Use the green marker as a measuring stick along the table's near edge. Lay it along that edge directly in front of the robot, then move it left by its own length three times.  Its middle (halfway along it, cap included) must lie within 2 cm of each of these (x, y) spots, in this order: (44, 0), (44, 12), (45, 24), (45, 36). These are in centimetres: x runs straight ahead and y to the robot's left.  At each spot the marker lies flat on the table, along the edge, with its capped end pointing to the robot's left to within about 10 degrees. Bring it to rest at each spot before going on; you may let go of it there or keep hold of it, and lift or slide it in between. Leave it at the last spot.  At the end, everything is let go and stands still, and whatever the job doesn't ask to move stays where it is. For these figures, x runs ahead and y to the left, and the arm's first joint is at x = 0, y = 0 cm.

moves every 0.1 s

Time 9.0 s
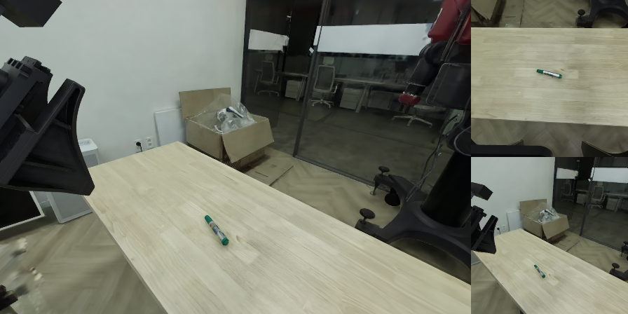C527 R453537304546568558577503436073

R509510505498497500500
R519521511496494499500
R522526513495492499500
R526533516494490499500
R526534517494488499500
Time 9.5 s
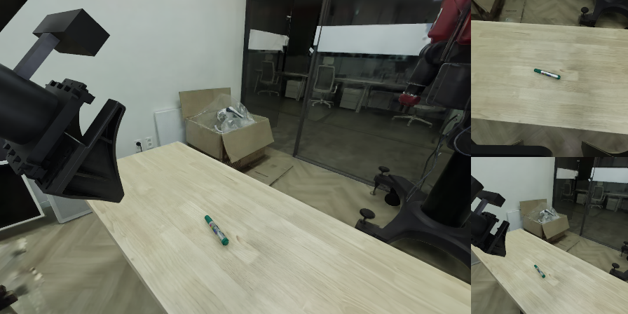C527 R460543307543570557580499440073

R528536519494486498500
R521529515495488499500
R521526516496488498500
R523524518496486497500
R529527521496485496500
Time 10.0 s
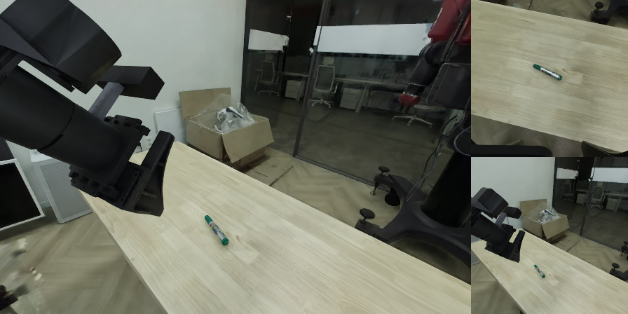C527 R468555313536574557588495452073

R524525516497488497500
R522528515496487498500
R523528516496485498500
R528531520495483497500
R521527515496487498500
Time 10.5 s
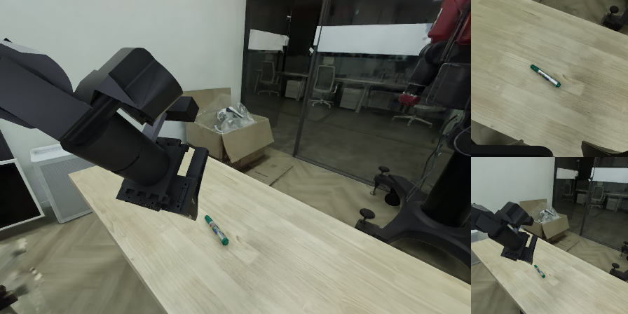C527 R478565319529576558594491466073

R519530514496485498500
R519531515496483498500
R525534519496481497500
R526539519495479497500
R523542518494478498500
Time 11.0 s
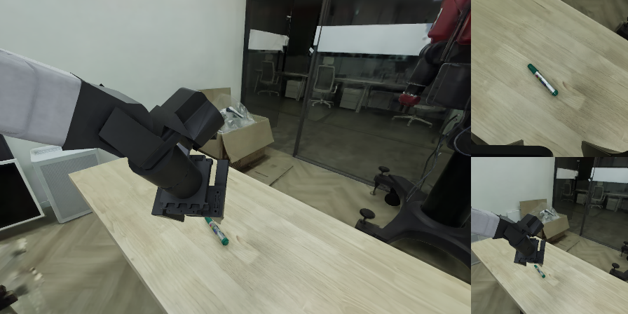C527 R488575326521577560598485485073

R518536515495480499500
R514537514495477499500
R512539512494475499500
R507534508494480501500
R503537506494479501500
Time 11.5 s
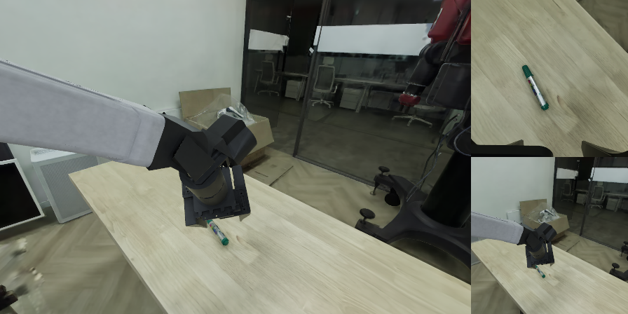C527 R497584335511578562597479510073

R499536504494479502500
R499532504495480502500
R497532503496480502500
R494531500496481503500
R494529500496483503500
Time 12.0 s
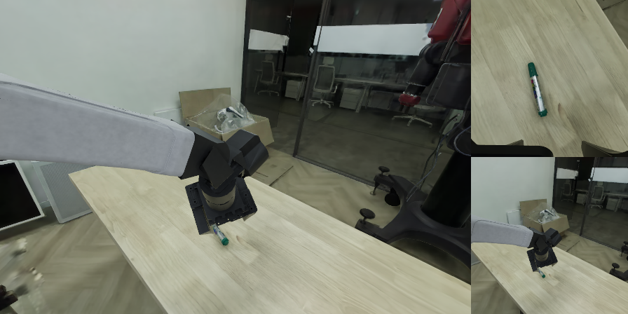C527 R500590339500579561592475532073

R494527500497485504500
R491526499497486504500
R490525498497485504500
R489525497497485504500
R490525498498485503500
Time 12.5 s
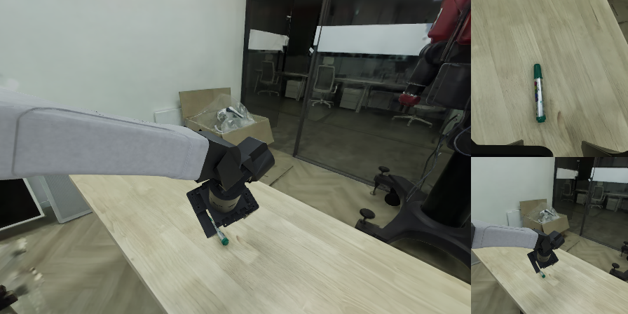C527 R501593342492579561584473546073

R489524496497488504500
R490523494497492505500
R491520493497495505500
R491519493497497505500
R492518493497498505500
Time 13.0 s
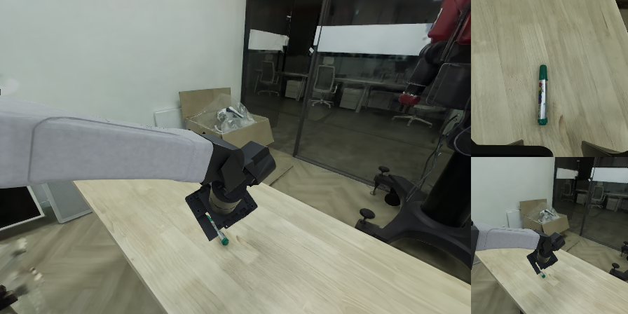C527 R500594343488579560580472553073

R492518493497499505500
R493517493497499505500
R495513495498500504500
R497507497
hold
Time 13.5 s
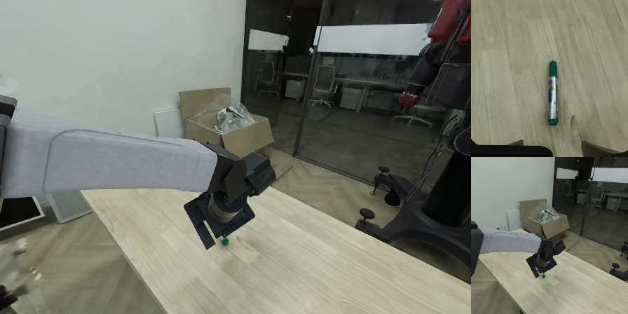C527 R498599341483580558581478554073

R500498501
R500498501
R501498501
R501498501
R500498501
R501498501
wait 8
R495505513498500498464
R490511525497501498464
R491512526496501497477
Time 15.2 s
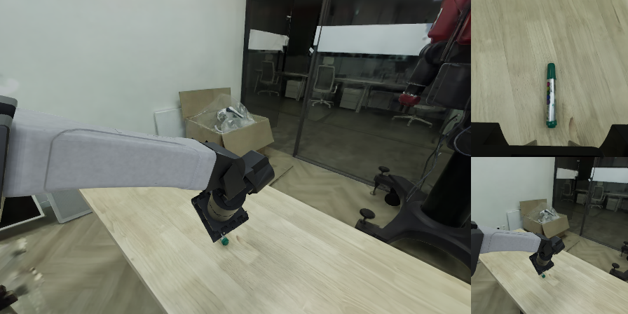C527 R497599343484580558581477554033

R488521531495501497500
R488528527494502497510
R492530521493503497500
R497526512493504497500
R501522508495504498500
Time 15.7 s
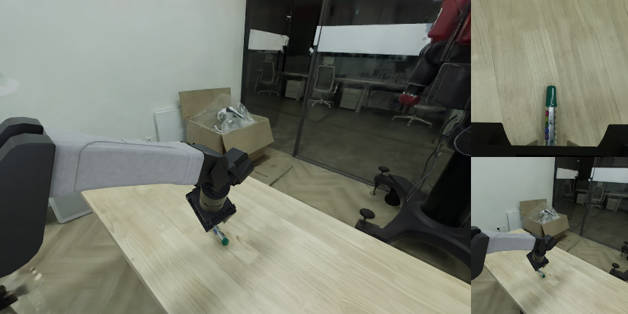C527 R492606354486583555580477555036

R502519506496503498500
R502517507497502498500
R500515505498502499500
R497516504
R497516504
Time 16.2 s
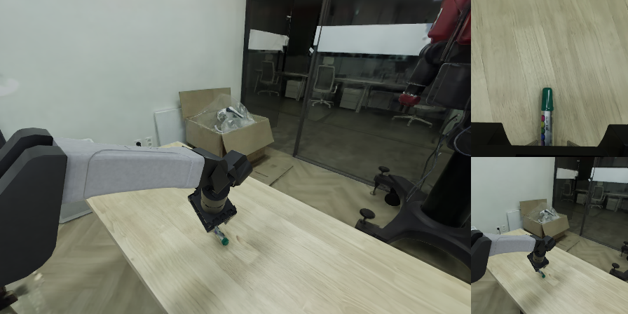C527 R493608356488583555581476554036

R497517503
R497519502497500500500
R497518502497500500500
R497515502497500499500
R497513502497500499500
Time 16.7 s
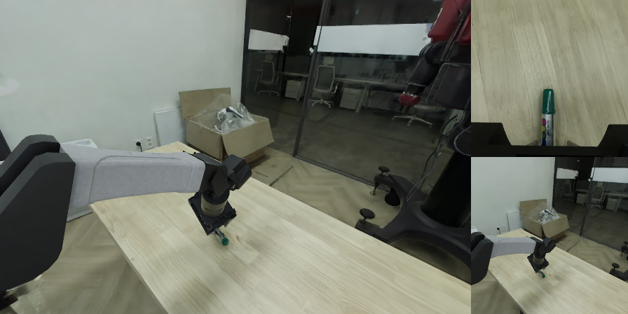C527 R493612357488583554581477554036

R497512502
R498513503
R498513502
R499512501
R498510500
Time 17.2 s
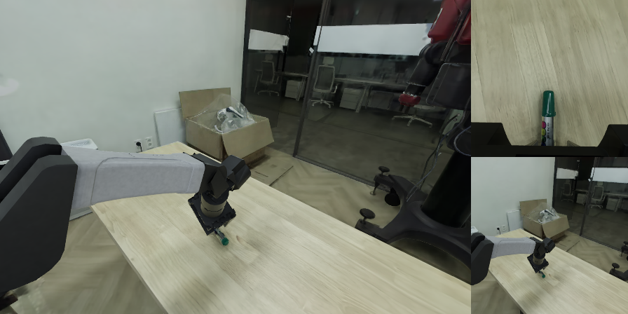C527 R493612357488583554581477554036

R498510500
R498510500
R498510500
R498509500
R498506500
R499505500
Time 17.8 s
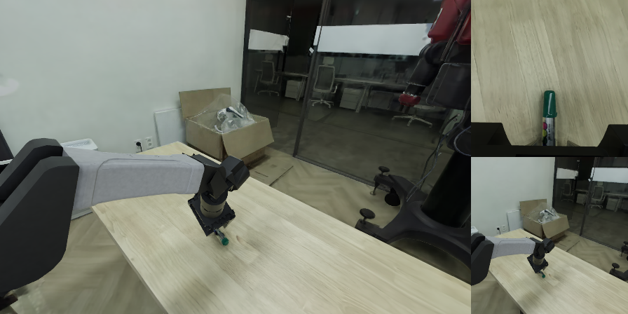C527 R492614357489584553581477554036

R499505500
R499505501
R499505500
R499505500
R499505500
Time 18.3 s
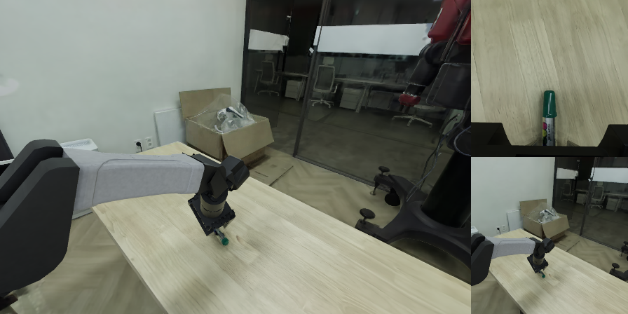C527 R492614357489584553581477553036

R499505500
R499505500500500500464
R499505500500500500464
R499504500500499500476
R499503499500499500485
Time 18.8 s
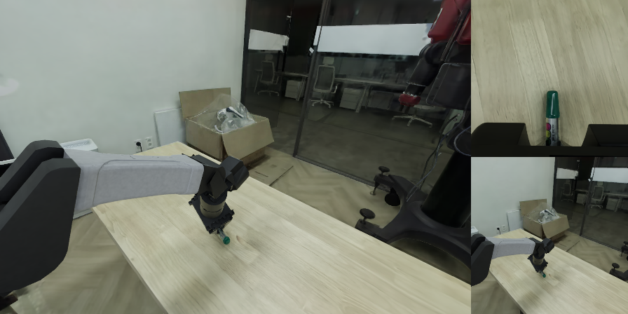C527 R492614357489584553581477553017

R499503499500500500485
R499503499500500500485
R499487498
R498471497499499501490
R489460481497496503490
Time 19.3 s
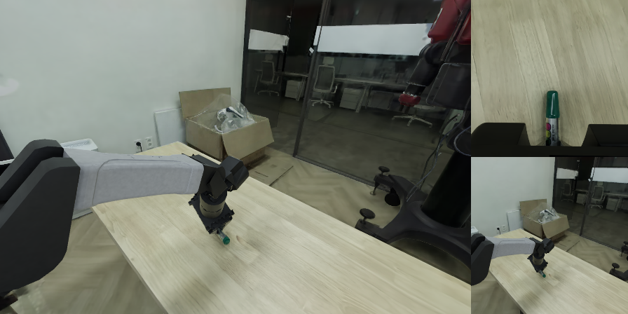C527 R492614357489584552581478554017

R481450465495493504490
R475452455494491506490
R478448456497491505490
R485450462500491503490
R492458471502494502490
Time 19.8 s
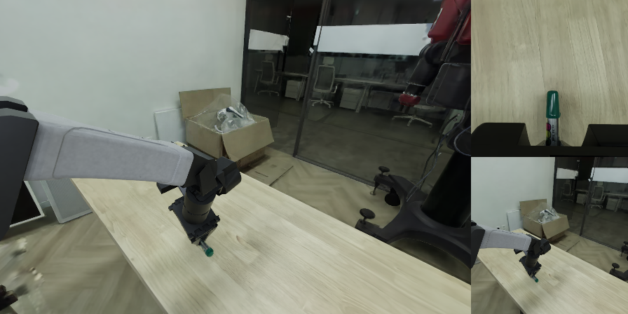C527 R481609341477588540576491564017

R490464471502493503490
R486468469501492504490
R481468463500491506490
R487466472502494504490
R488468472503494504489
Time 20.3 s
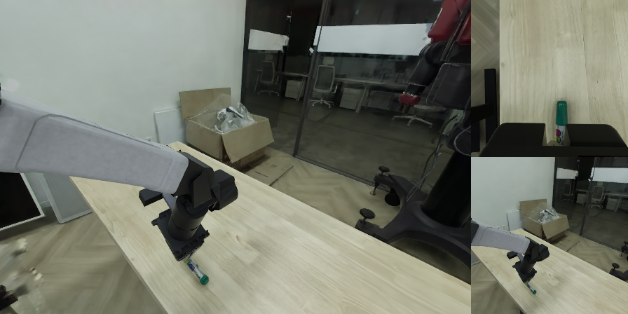C527 R474608329467588533571500571000

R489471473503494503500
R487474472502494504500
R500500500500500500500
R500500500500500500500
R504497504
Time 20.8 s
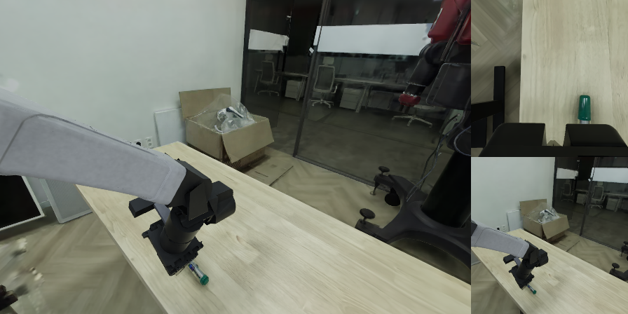C527 R472610323463588530568503574000

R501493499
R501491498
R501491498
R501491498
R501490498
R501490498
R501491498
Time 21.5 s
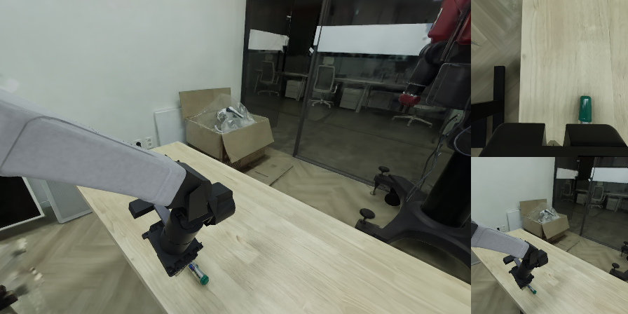C527 R471611322463588530567503574000

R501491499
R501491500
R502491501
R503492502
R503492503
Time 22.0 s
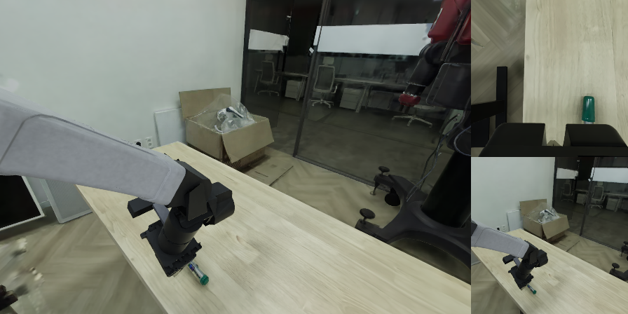C527 R471610322462588529567505574000

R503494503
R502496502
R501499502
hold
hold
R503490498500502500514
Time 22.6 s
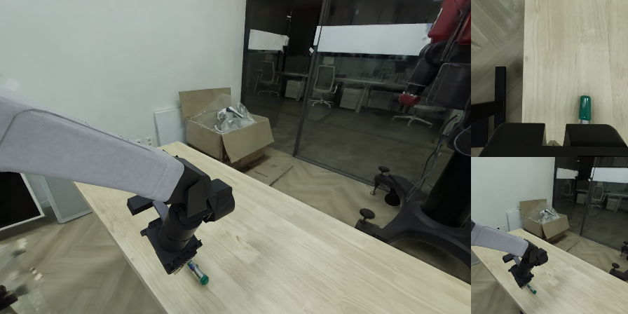C527 R471608322463588530568504573000

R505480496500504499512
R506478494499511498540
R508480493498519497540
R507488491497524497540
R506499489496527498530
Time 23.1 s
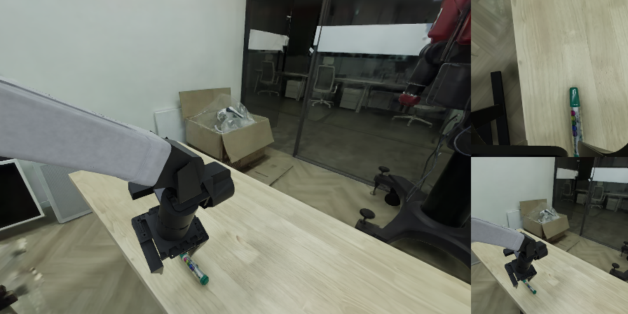C527 R473600321471589535579502561065

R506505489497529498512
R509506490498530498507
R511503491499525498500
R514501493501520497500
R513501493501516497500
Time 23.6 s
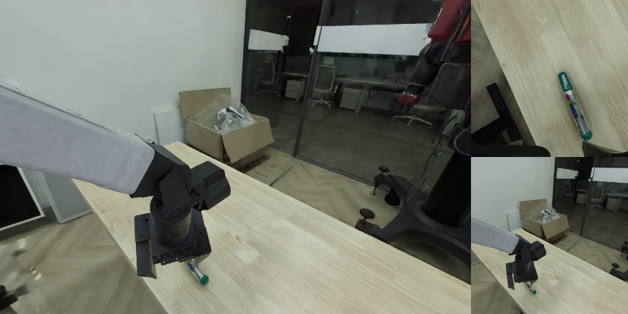C527 R474600317483590539593502536075

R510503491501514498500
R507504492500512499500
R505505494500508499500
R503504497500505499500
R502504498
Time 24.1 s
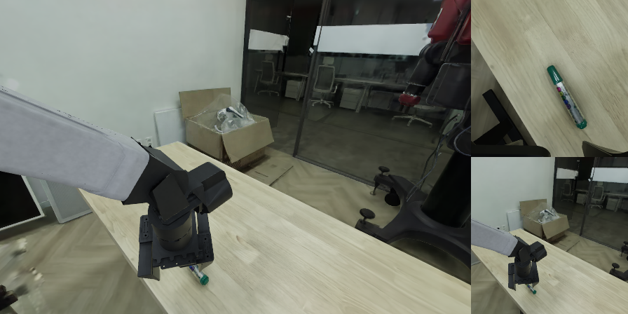C527 R476600316489590541597501525075

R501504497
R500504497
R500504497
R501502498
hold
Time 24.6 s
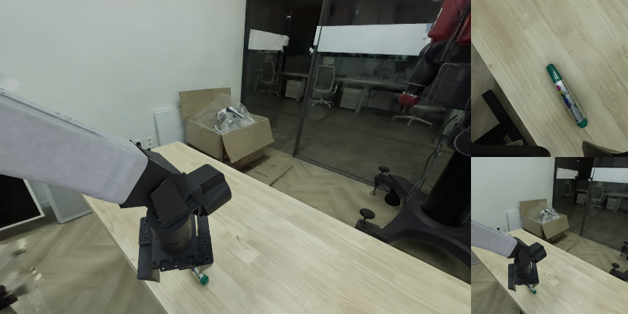C527 R477600315490591541597500524075

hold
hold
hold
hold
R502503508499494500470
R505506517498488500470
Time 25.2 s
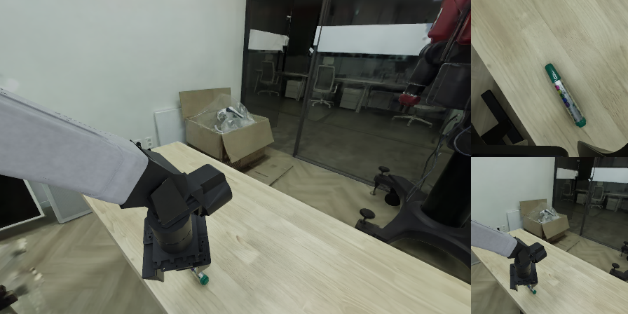C527 R478600315490591541597499525052

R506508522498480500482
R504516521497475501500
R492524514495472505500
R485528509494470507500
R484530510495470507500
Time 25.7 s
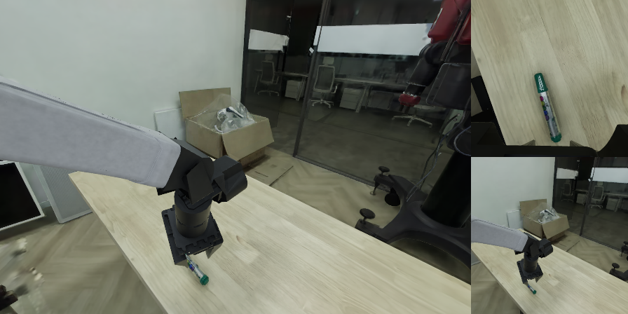C527 R484600323484591538587495548043

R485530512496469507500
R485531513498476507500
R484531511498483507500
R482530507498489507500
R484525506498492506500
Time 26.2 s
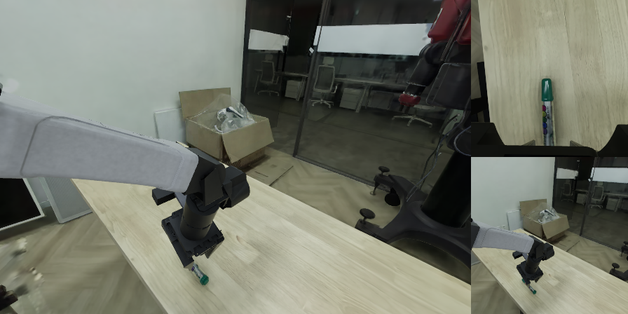C527 R483607327475592532575498566043

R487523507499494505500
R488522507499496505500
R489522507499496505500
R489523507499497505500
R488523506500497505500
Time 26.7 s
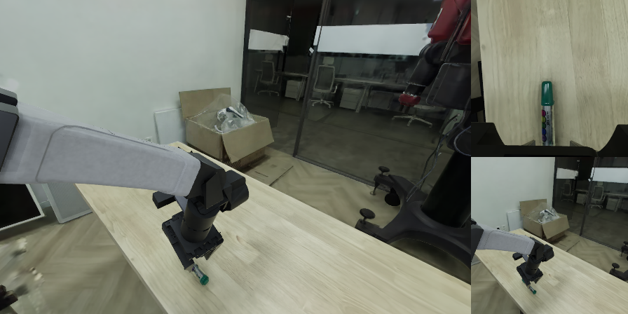C527 R483610328474592531574499567043

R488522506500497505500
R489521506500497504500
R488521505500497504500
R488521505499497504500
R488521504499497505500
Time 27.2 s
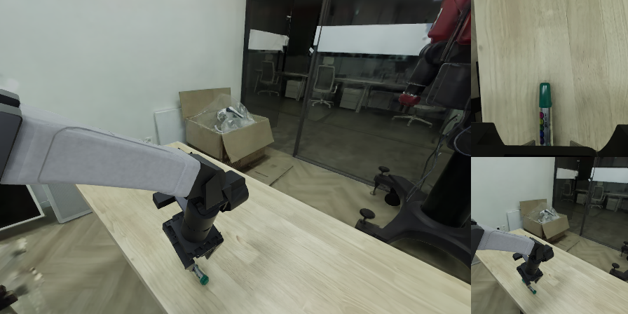C527 R483610329474591531574498567043

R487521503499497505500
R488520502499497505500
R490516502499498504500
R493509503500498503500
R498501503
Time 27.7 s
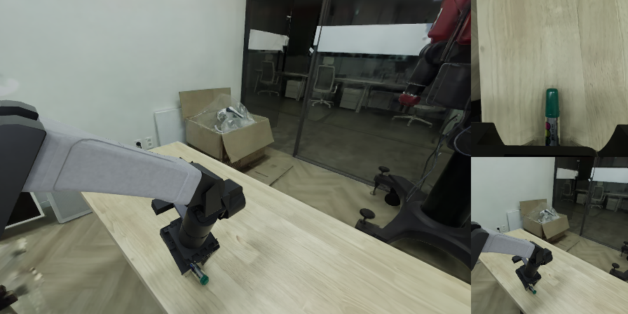C527 R480615328470591529573502568043

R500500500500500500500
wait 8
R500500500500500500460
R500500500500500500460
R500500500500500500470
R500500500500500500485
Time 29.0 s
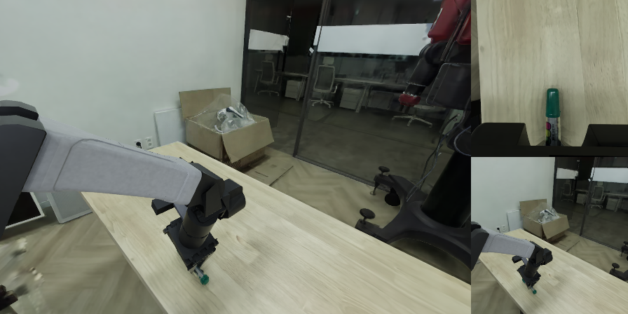C527 R480615329471591529573502568017

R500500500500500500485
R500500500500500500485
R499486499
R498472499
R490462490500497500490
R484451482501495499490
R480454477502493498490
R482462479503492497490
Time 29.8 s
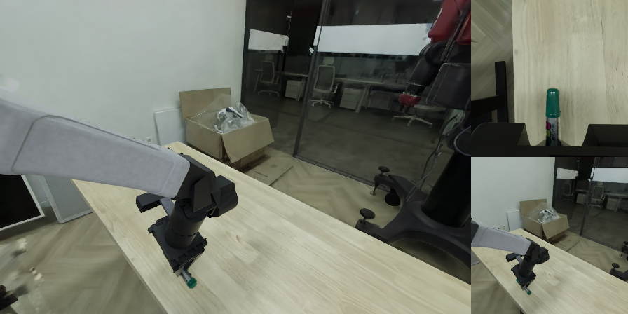C527 R473608322466591525570506571017

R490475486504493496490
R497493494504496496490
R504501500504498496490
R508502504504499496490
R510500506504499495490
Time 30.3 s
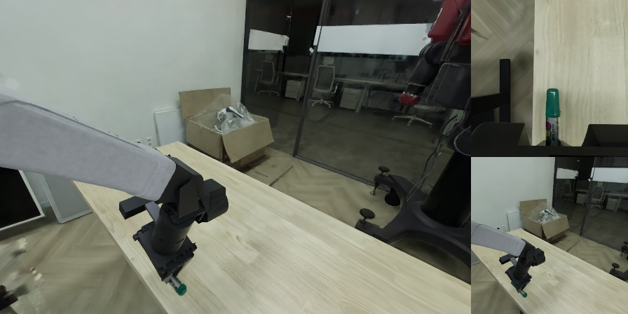C527 R470608319466591525567505574017

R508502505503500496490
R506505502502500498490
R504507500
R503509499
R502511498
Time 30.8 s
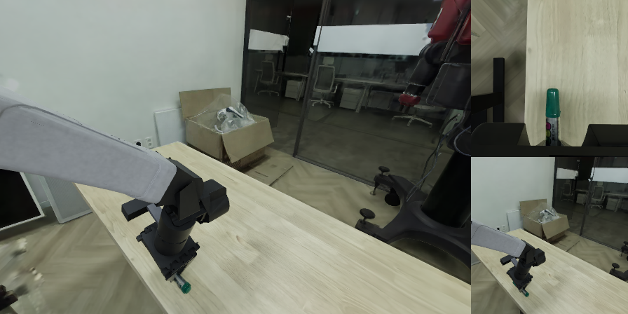C527 R471610320468591527566502575017

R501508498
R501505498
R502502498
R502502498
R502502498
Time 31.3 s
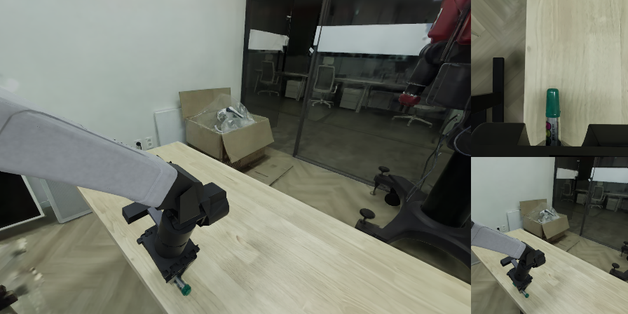C527 R471611320468591527566502575017

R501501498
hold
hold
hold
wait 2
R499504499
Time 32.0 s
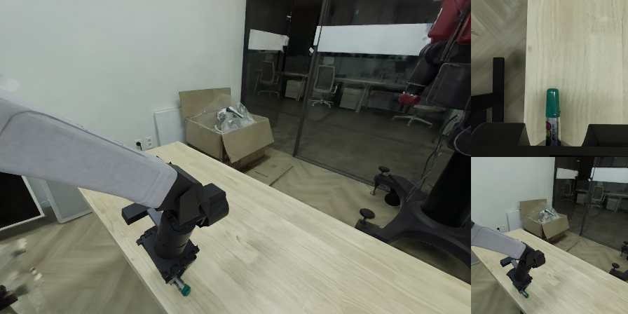C527 R471612320468591527566502575017

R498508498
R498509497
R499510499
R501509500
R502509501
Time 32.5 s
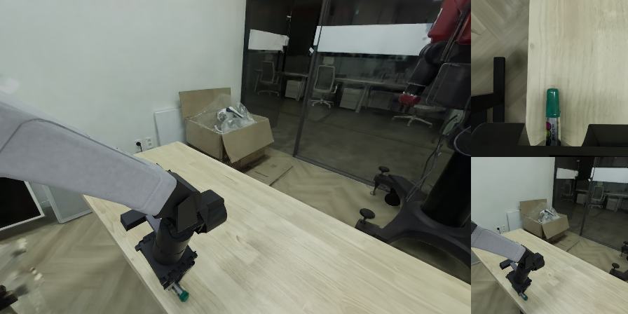C527 R470615319467591526566502575017

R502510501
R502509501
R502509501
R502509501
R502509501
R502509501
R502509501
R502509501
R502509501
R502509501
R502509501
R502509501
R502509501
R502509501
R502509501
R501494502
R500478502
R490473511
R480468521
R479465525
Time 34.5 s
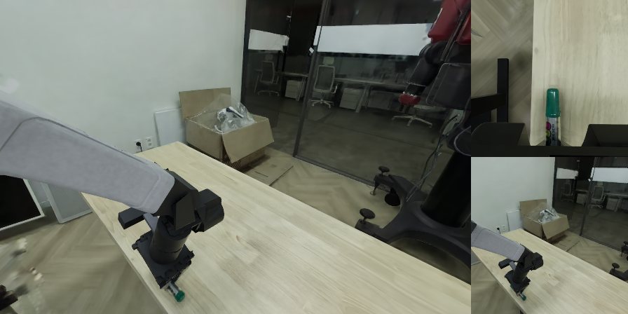C527 R467614320465591524566505575017

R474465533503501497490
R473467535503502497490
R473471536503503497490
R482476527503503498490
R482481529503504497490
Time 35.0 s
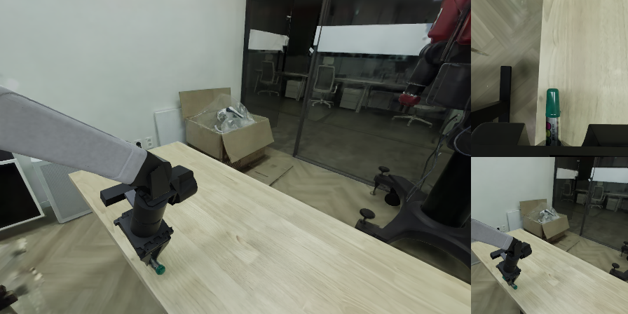C527 R454610330465591522563506577017

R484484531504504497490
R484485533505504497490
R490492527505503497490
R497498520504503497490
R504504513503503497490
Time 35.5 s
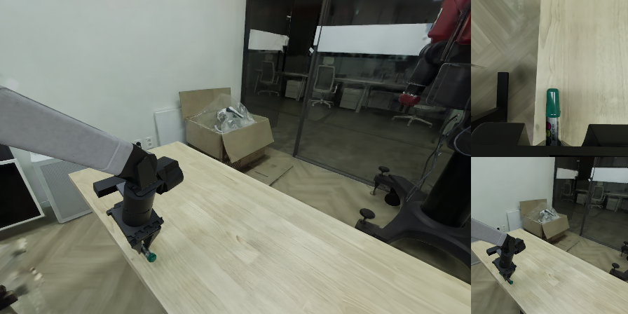C527 R448610337466591525564503577017

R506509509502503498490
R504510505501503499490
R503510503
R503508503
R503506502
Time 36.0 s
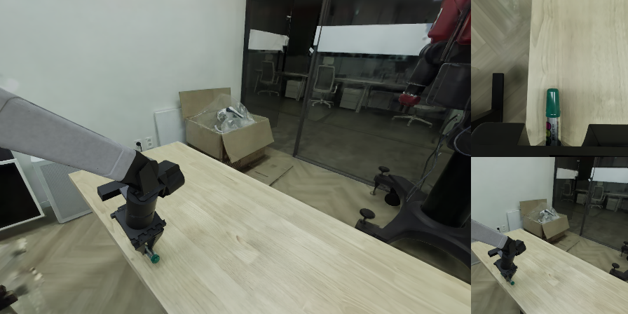C527 R449614339467591526565501576017

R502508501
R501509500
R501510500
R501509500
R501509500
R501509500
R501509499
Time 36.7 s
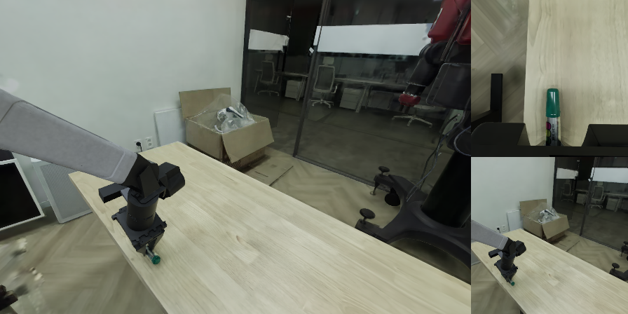C527 R449615339467591527565501576017

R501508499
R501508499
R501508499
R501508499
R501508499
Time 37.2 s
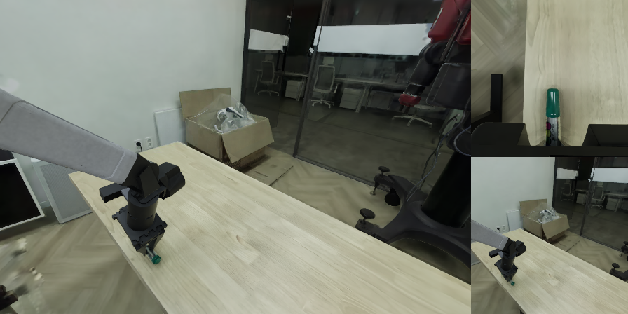C527 R449615339468591527566501575017

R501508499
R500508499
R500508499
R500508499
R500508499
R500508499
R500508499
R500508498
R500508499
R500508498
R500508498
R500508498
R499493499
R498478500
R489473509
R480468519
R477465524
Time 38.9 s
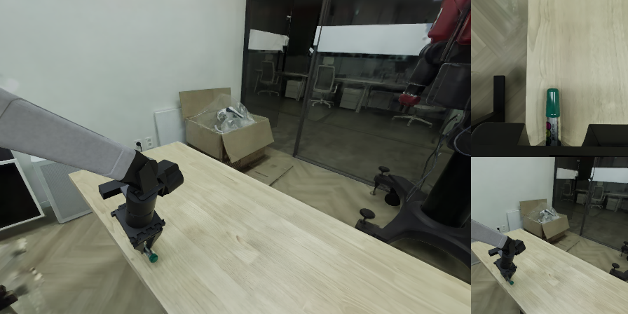C527 R446613341467591526566503575017

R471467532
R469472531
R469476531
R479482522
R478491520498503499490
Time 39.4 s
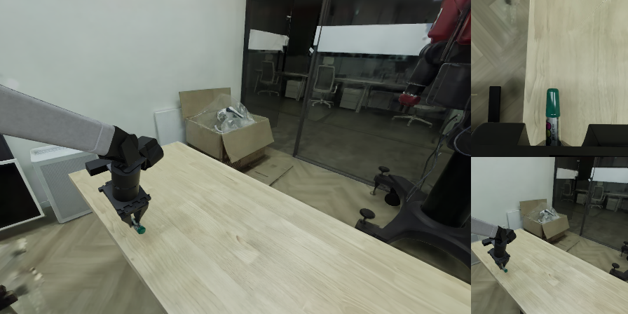C527 R434607355467590529564499576017

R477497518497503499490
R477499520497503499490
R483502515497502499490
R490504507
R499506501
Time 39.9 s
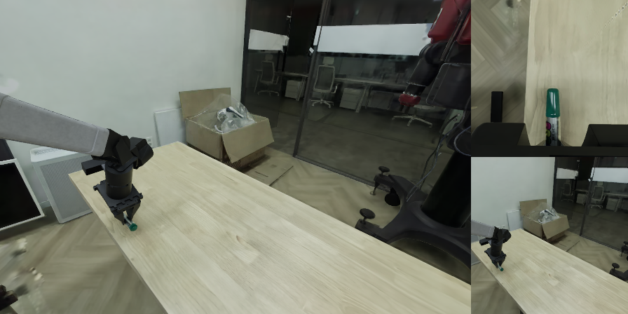C527 R427612360466590526565502576017

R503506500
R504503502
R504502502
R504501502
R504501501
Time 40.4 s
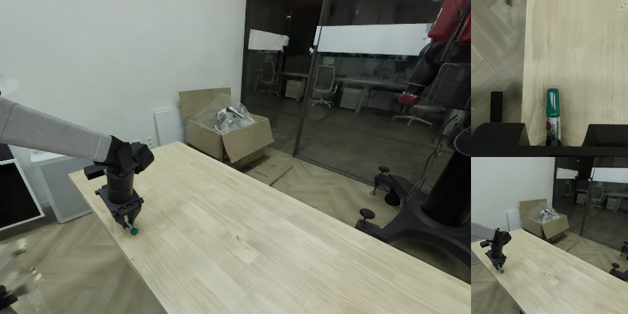C527 R427615360467591526565502576017

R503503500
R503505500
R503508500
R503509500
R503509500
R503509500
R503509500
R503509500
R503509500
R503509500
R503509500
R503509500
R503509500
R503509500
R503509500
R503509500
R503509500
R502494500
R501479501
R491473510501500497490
